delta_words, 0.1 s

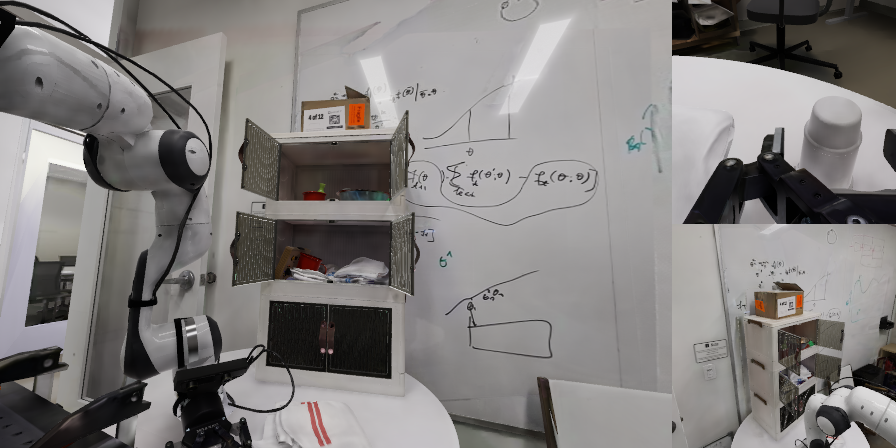R -175 377 474, 58 34 -74, -79 -1 -62, 72. Camera 415, 0 -10 99, 100 -3 0

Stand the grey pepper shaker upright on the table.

R left 1 up 15 away 2 tipaway 2 tipleft 1 close 1
